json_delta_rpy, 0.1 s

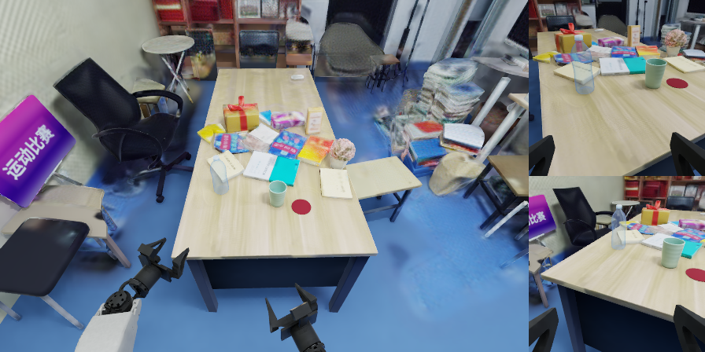R 441 13 216, 90 43 -7, 43 -90 1, 89. L 591 347 221, 90 -42 -10, -42 -91 0, 89. Base. Head 0 44. Camera 156 60 956, 72 0 -70, 0 -100 -1

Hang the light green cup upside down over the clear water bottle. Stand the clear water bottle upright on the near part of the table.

{"base": {"forward": 4.2, "left": -2.4, "turn_left": 0.2}}
